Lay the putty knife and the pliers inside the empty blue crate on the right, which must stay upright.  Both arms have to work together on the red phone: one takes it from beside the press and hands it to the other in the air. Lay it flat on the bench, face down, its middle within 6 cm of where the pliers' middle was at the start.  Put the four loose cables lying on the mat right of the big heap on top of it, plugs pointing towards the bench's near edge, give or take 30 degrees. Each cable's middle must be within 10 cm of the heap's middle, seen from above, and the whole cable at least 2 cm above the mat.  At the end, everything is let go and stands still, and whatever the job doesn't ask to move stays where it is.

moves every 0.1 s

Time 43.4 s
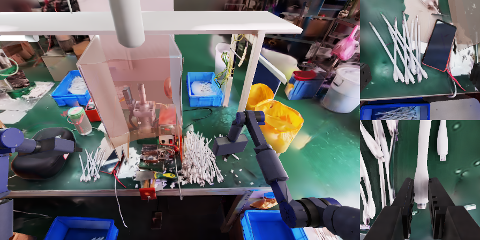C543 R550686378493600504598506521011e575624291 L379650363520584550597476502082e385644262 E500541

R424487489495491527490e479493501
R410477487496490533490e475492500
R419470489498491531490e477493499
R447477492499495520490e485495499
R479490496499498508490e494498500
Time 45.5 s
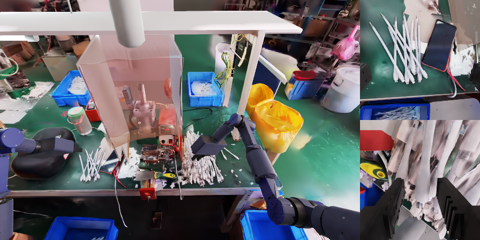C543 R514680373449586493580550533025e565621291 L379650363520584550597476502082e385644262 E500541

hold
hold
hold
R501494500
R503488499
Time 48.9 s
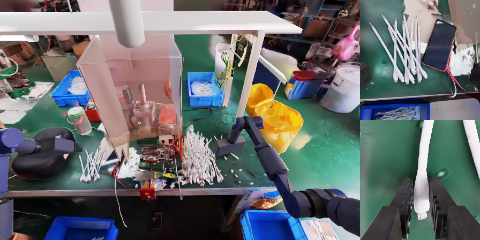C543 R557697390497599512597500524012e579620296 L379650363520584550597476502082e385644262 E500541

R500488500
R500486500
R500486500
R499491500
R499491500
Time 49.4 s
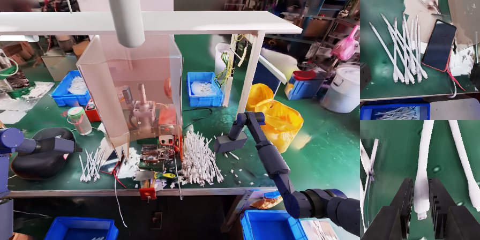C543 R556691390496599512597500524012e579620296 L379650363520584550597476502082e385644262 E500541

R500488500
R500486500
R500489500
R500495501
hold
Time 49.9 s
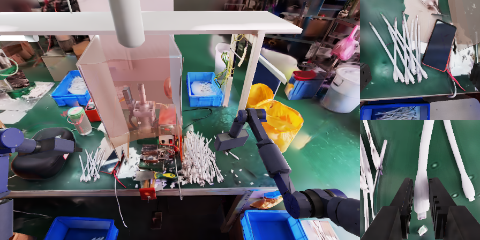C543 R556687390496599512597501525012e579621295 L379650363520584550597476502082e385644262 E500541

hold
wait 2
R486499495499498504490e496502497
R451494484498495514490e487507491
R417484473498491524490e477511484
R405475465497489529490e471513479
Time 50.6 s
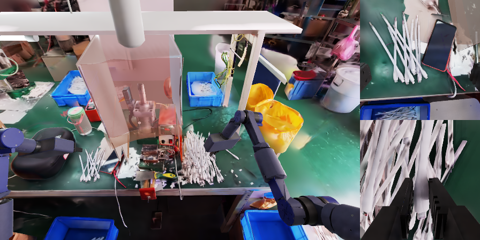C543 R533681381471595508591525533012e573623292 L379650363520584550597476502082e385644262 E500541

R417469468498491528490e473510481
R448476479499494519490e482507486
R480491491500497507490e493503494
R496498498
hold
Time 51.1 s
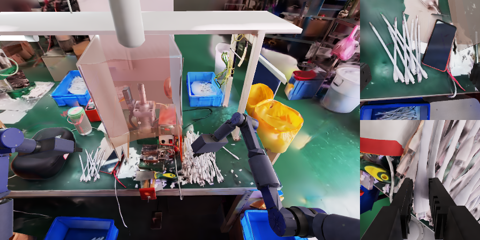C543 R514674374450587503581544539012e566625287 L379650363520584550597476502082e385644262 E500541

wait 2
R500504500
R500508500
R500508500
R500505500
R500504500
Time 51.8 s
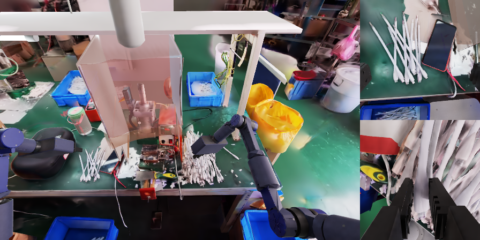C543 R514676374451587503580544539012e567626286 L379650363520584550597476502082e385644262 E500541

R500505500
R500506500
R500506500
R500504500
R500502500500500500515
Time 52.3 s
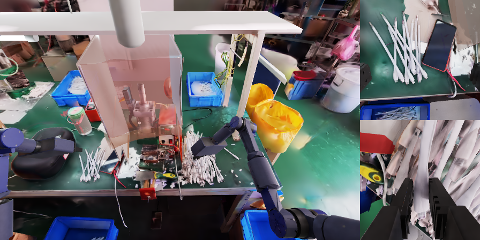C543 R514679374451587503580544540012e567626286 L379650363520584550597476502082e385644262 E500541

R500501500500500500515
R500500500500500500509
hold
hold
hold
R501495499
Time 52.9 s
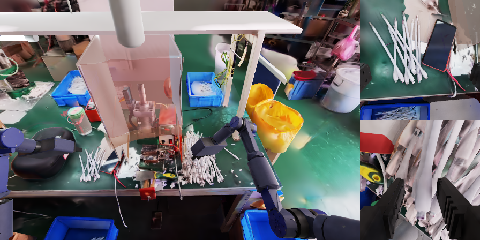C543 R514679374451587503580544540026e567626286 L379650363520584550597476502082e385644262 E500541

R503489498
R503488498
R501493499
hold
hold
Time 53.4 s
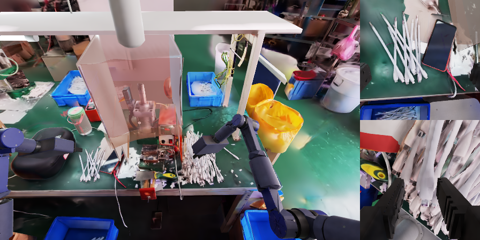C543 R515675373451587503580544540026e569626286 L379650363520584550597476502082e385644262 E500541

hold
R515507505501498496500e508500504
R552523519506494487500e527498512
R596535532509489477500e547495519
R625535536509486471500e557490522
R624523532507488473500e554488519
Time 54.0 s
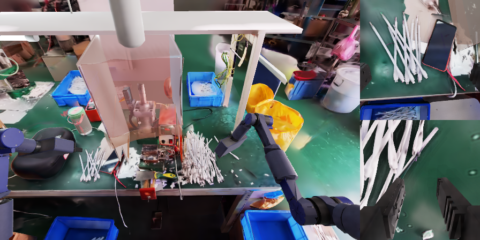C543 R556689386481598508581510558026e585624293 L379650363520584550597476502082e385644262 E500541

R588512519503493482500e538490512
R537503508501497493500e516495505
R506500502
hold
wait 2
R501506500
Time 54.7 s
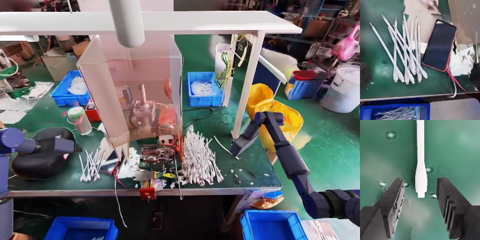C543 R572691389492599510579500561026e593622296 L379650363520584550597476502082e385644262 E500541

R501512499
R500514499
R500508500
R500506500
R499507501
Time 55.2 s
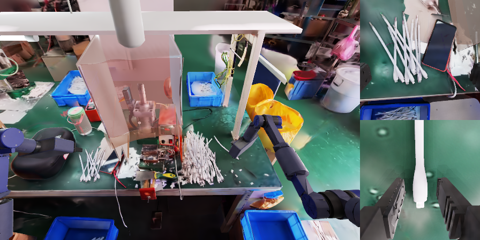C543 R572696390492599510579500562026e593622296 L379650363520584550597476502082e385644262 E500541

R499506501
R499504500
R500503500499500500474
R500501500499500500474
R500500501500500500486
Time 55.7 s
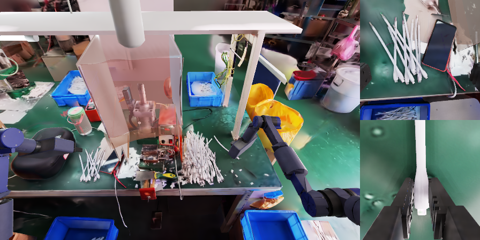C543 R572697390492599510579501562011e592621297 L379650363520584550597476502082e385644262 E500541

R500500500500500500489
R500500500500500500489
R500500500500500500489
R500494500
R499488500
R500486500
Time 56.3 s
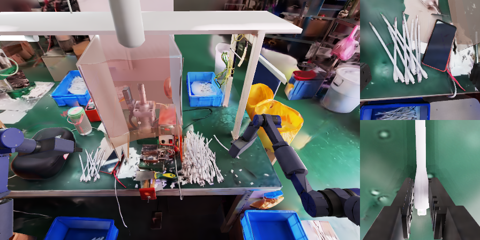C543 R572694390492599510579501562011e592621297 L379650363520584550597476502082e385644262 E500541

R500486500
R500491500
R500491500
R500487500
R500485501
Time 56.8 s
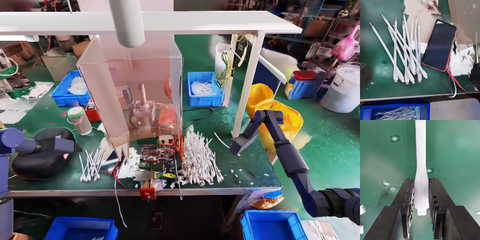C543 R572689390492599509579501562011e593621297 L379650363520584550597476502082e385644262 E500541

R500489501
R500495500
hold
hold
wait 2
R486499497500502503490e494502498
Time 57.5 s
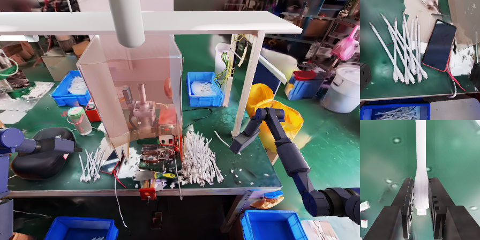C543 R571686390491599510579501561011e591621296 L379650363520584550597476502082e385644262 E500541

R450495489498508510490e477506494
R412488478494514519490e458509489
R391480470491517524490e447509484
R394474466488518525490e446506481
R413473469488515521490e454503482
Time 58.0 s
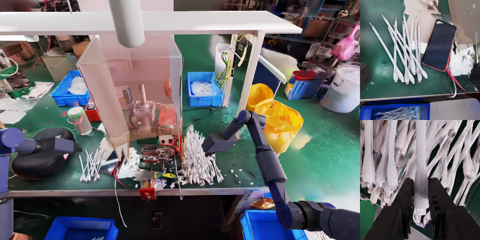C543 R526677376458591502586539533011e572625290 L379650363520584550597476502082e385644262 E500541

R447480480492509513490e470501488
R479491492497503505490e488501494
R496498499
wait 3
R500504500
R500508500
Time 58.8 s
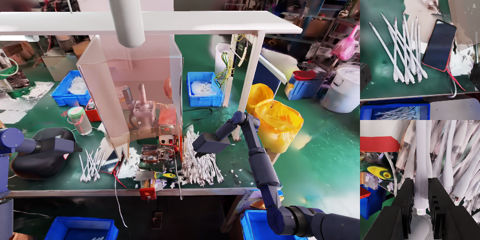C543 R516673372451587500584547527011e565625287 L379650363520584550597476502082e385644262 E500541

R500508500
R500505499
R500505500
R500506500
R500505500
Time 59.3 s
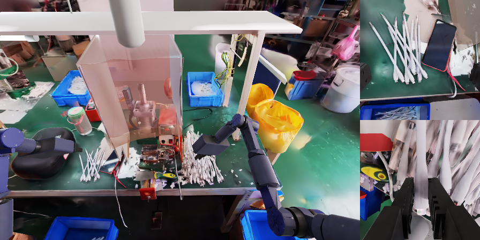C543 R516677372451587500584547526011e566625287 L379650363520584550597476502082e385644262 E500541

R500505500
R500505500
R500502500500500500514
R500500500500500500513
R500500500500500501508
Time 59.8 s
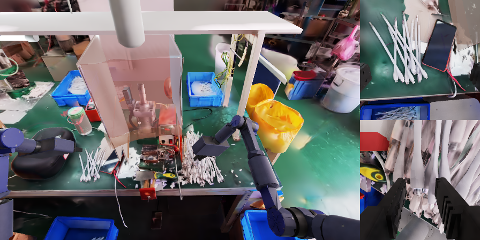C543 R516678372451587500584547526023e566625286 L379650363520584550597476502082e385644262 E500541

hold
hold
hold
R501494499500500500522
R503488499500500500522
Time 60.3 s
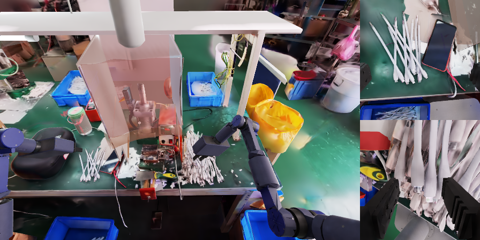C543 R517677372451587500584548527040e566626286 L379650363520584550597476502082e385644262 E500541

R503488499501500500511
R501494499
hold
hold
hold
R501502495501498499500e501503496
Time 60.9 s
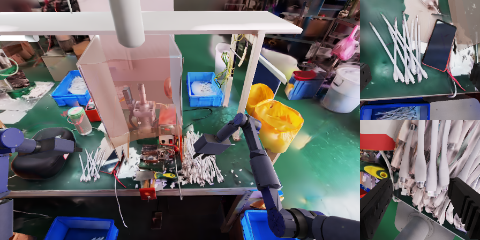C543 R517675371451587501584547527045e566627284 L379650363520584550597476502082e385644262 E500541

R500508480505491495500e503514484
R496513461509484492500e506526468
R490514445512479491500e507532456
R485510437512477492500e508530452
R483505441509480494500e507524458
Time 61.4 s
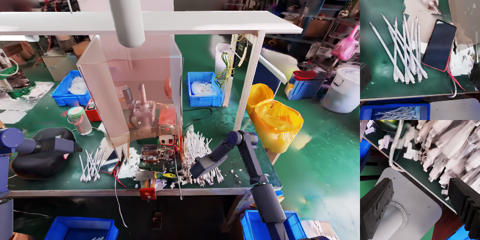C543 R513679347462592503574528561045e569639268 L379650363520584550597476502082e385644262 E500541

R488502460506487497500e505514472
R495501484502495499500e503506488
R500500497
hold
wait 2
R495501502502497500500e499499501
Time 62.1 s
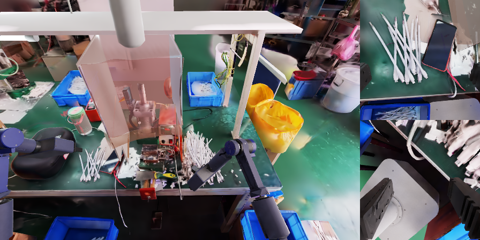C543 R511680340463593503569525568045e570641263 L379650363520584550597476502082e385644262 E500541

R481502509507488498500e494494508
R465504516512478494500e489488518
R454504520517470491500e485482524
R450505522520465489500e483479526
R453505522520465487500e482477526
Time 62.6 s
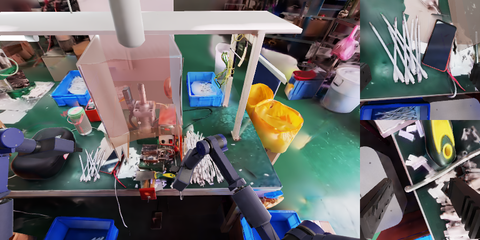C543 R491683349473595514528494596045e564634272 L379650363520584550597476502082e385644262 E500541

R462503520519468486500e484477523
R472502517516473488500e488481518
R484501511509484492500e492488511
R494500504503495497500e496495504
hold
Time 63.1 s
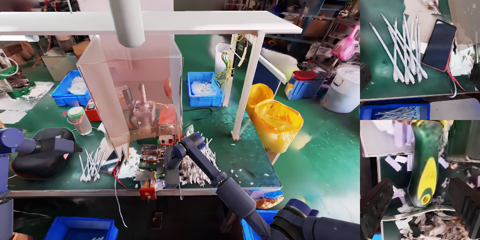C543 R480684354481595524494474596045e559627279 L379650363520584550597476502082e385644262 E500541

hold
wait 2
R499503502501501500500
R499505503502502500500
R499506503501503500500
R500506502501503500500
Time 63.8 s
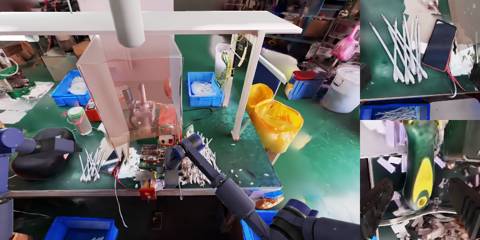C543 R480686356482594527496472596045e559627278 L379650363520584550597476502082e385644262 E500541

R499505502
R499504502501502500500
R500503502
R499502502
R499503501500501500500
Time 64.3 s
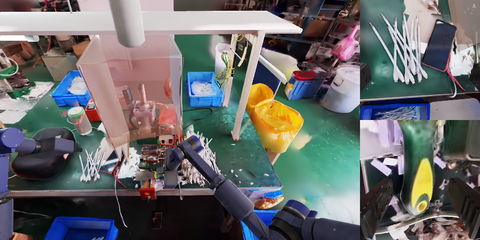C543 R480688357483594529499471596045e558627278 L379650363520584550597476502082e385644262 E500541

R499504501
R500504501501501500500
R500503501
R499503501
R499504502
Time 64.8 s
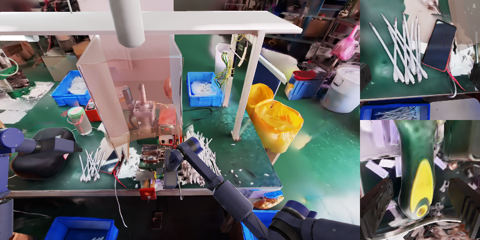C543 R479690357483594530500470595045e558627278 L379650363520584550597476502082e385644262 E500541

R499504502
R499504501
R499503501
hold
hold
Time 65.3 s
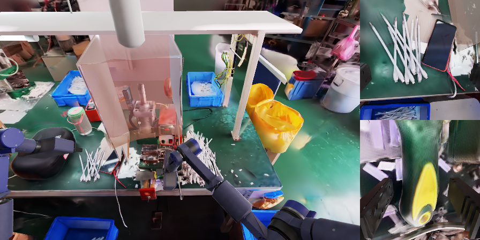C543 R479691358483594530500470595045e557627278 L379650363520584550597476502082e385644262 E500541

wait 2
R499504501
R499509503
R499510504
R498508503
R499504502
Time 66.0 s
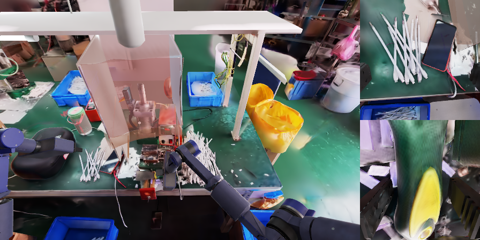C543 R478695359483594530500470595045e556626278 L379650363520584550597476502082e385644262 E500541

hold
R500501500500500500494
R499503500500500501494
R499502500
hold
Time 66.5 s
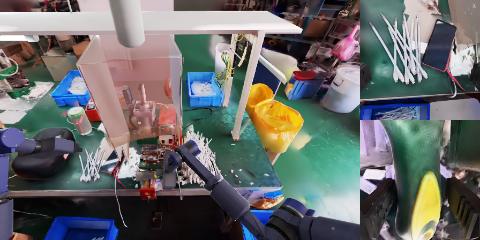C543 R478695360482594530500469595040e556625278 L379650363520584550597476502082e385644262 E500541

R500500500500500500460
R500500500500500500460
R500501500500500500465
R500500500500500500465
R500500501500500500465
R498495499
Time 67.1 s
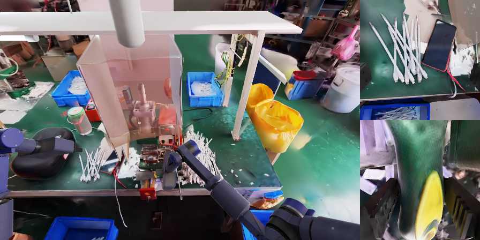C543 R478695360482594530500469595036e556625278 L379650363520584550597476502082e385644262 E500541

R496489497
R495487496
R496491497
R498491497
R500488496
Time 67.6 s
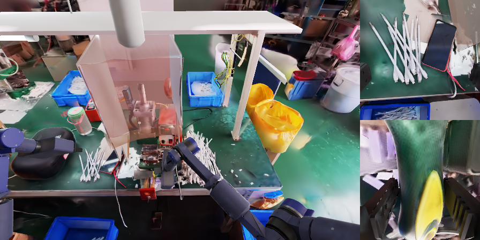C543 R476689358482594530500469595036e555625278 L379650363520584550597476502082e385644262 E500541

R500487496
R500493498
hold
hold
hold
R501497497499501499490e499500499
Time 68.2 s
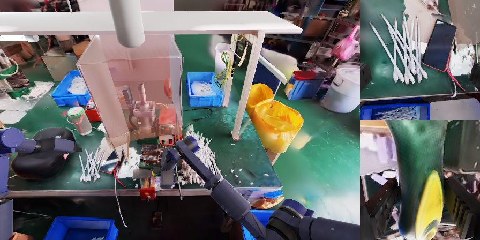C543 R477687357482594530500470595036e556626277 L379650363520584550597476502082e385644262 E500541

R503488487498502499490e499503494
R506476475498503498490e500509488
R510466465497505497490e499511483
R516461457496506497490e498512480
R521458452495508498490e499513477
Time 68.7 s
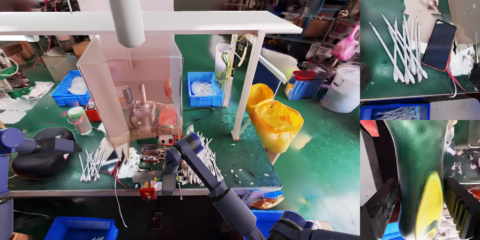C543 R482673343488596526507474596036e555630271 L379650363520584550597476502082e385644262 E500541

R524460450495509499490e499513477
R524465454496508499490e500511480
R521473462497507499490e500508484
R513484477498504500490e500505490
R505495491e500502496
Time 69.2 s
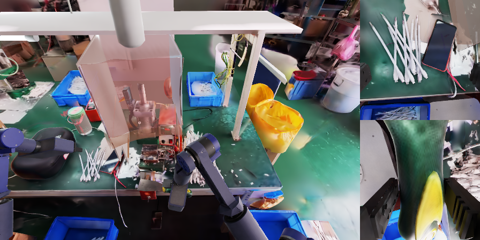C543 R493657322493598521519481596036e555635262 L379650363520584550597476502082e385644262 E500541

R501499498
hold
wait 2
R507511500498501500490e505504497
R527542500493504499490e518514488
R555582495487508498490e537526476
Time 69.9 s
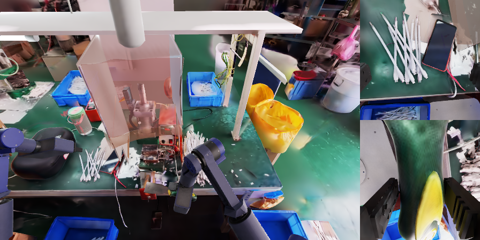C543 R501669321494599514523488596036e561639258 L379650363520584550597476502082e385644262 E500541

R586613483482511498490e555533462
R616629467480514496490e569534450
R576578476488509497490e543518468
R589574466490510496490e547513463
R636596446489515494490e571512444
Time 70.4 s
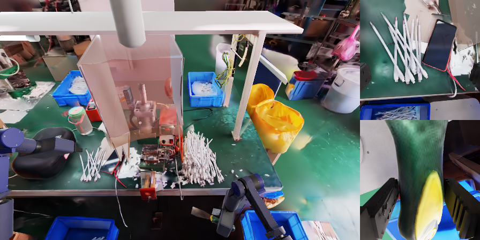C543 R552721308500599489543510590036e589651239 L379650362520584550597476502082e385644262 E500541

R601565456491511494490e550506460
R600546457494510493490e547499464
R636551444495512491490e563493453
R597532457496507492490e544493467
R579516468499505494490e535490474
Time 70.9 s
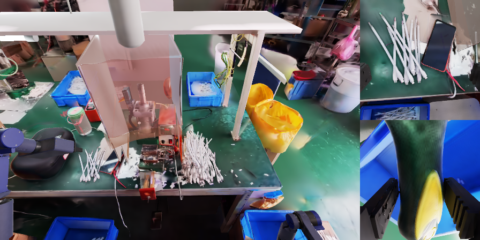C543 R605744285510597477559512580036e615651219 L379650363520584550597476502082e385644262 E500541

R589513468500506493490e539487473
R573507472499504493490e530489480
R525501490e511495493
R504500499
hold
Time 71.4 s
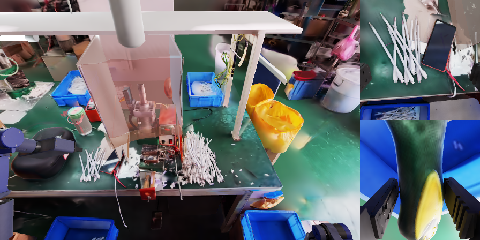C543 R630748277516596477564508577036e626647212 L379650363520584550597476502082e385644262 E500541

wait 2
R501503502e499501501
R504511507502501500490e497502505
R508522513504502501490e494504509
R510531517505502501490e490505514
R511537520507502500490e487506518
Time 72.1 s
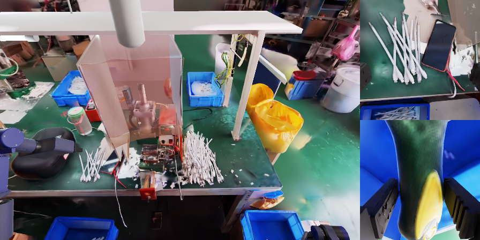C543 R632756282514597482565505576036e623648215 L379650363520584550597476502082e385644262 E500541

R511542520507501500490e486506520
R509544518507501500490e485506524
R505544517508501500490e483505525
R501542513507500499490e483504525
R497538510506500499490e484503525
